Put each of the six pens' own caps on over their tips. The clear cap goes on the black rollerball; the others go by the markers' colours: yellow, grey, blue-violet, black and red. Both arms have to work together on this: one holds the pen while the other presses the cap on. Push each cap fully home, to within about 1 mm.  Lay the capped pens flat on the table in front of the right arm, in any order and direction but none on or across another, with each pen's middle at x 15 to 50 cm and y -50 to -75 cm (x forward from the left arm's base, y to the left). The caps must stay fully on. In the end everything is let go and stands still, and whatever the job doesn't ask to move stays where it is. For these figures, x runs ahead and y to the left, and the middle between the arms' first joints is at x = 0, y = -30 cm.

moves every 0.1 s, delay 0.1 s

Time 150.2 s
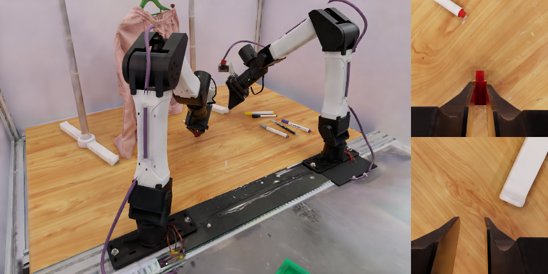C532 R518619504430570515523503597027 L489627465506572569596515477013

R460490498504524505500 L496482494511522499490
R459492497503524505500 L495483493510523499490
R458495498502525504500 L495483492510523499490
R457495500503525504500 L495485492510523499490
R453490502504525505500 L495486489509523499490
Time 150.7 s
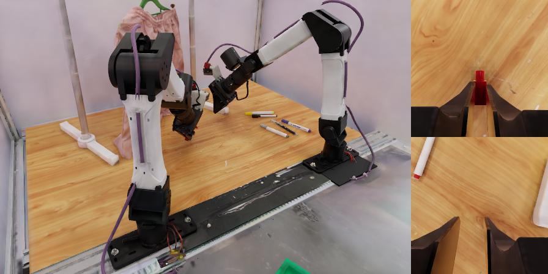C532 R503620496436572529542501591027 L481627458519572567589516457013

R454486503505524507500 L497487489509523500490
R458485504505523507500 L498489488508522500490
R468486505504520507500 L502490490507519499490
R475491506503518506500 L503492490506518499490
R480494506502516505500 L503493491505516499490
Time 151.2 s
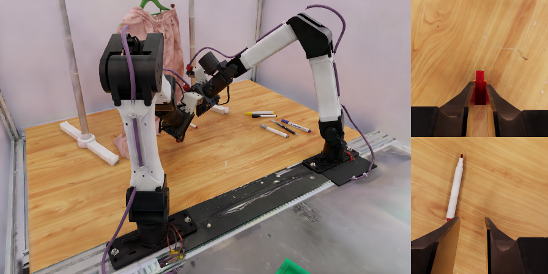C532 R488621492443570542559500581027 L475626453531571564578520441013

R482497505502514504500 L503494491505514499490
R484498503502512504500 L503493492505513498490
R486496502503510504500 L505493494505511498490
R486494503503509504500 L505493495505510498490
R486493504503508504500 L506494495505510498490
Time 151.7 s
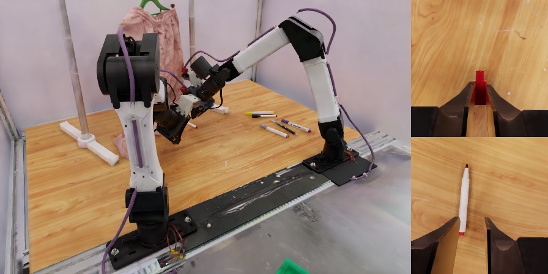C532 R484623491447570547566500575027 L473626450536571560572521433013

R485493504503508504500 L506494495505509498490
R486494503503508504500 L505494495505509497490
R489493503503507504500 L507493497505508497490
R491492504503506504500 L508493499505506497490
R493490505503505504500 L509493500504505497490
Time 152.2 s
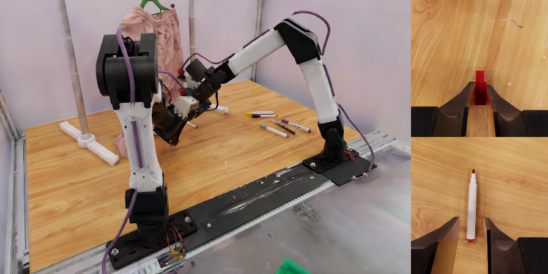C532 R481625491449570550569499572027 L471626448538572558568521430013

R493490506503505504500 L509493501505505497490
R493490506503504504500 L510492501505504496490
R493490505503504504500 L509492502505504496490
R493491504502503504500 L508492503505503497490
R495494503502502503500 L505493504504502498490
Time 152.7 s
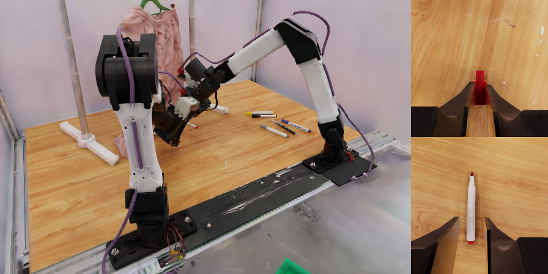C532 R481623492449569552571499570027 L473625447541570558566521428013

R496496502501501502500 L503496504503501499490
R497497502 L501498503
R497498501
R497498501
R498499500
